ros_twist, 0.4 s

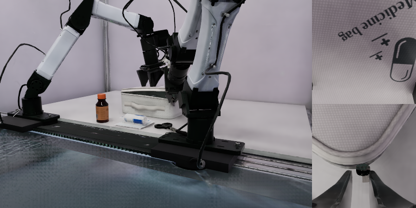R 248 -122 87, 71 47 -52, 56 -83 1, 11. L 359 38 107, 18 -14 -97, -59 -80 0, 85. Camera -570 -490 237, 87 46 -19, 47 -88 0

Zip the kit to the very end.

right_twist: {linear: {x: 0.012, y: -0.016, z: 0.000}, angular: {x: -0.11, y: -0.11, z: 0.42}}
right_gripper: {position: 0.008}
left_twist: {linear: {x: 0.000, y: 0.000, z: 0.000}, angular: {x: 0.00, y: 0.00, z: 0.00}}
left_gripper: {position: 0.086}
